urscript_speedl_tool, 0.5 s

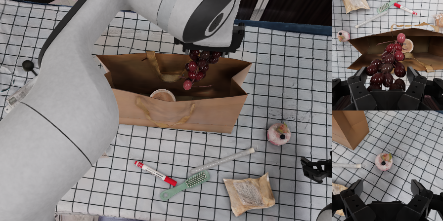R 403 914 159, -18 85 49, 93 -1 37, 85. L 86 692 351, 2 100 -5, -100 2 9, 70. Camera 1095, 0 96 29, 100 0 0

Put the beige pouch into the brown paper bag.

speedl(in_tool([-0.040, -0.030, 0.031, 0.42, 0.25, -0.53]), a=5) # right
rq_move(0) # right
speedl(in_tool([0.001, 0.002, 0.001, 0.00, 0.00, -0.01]), a=5) # left
rq_move(166) # left
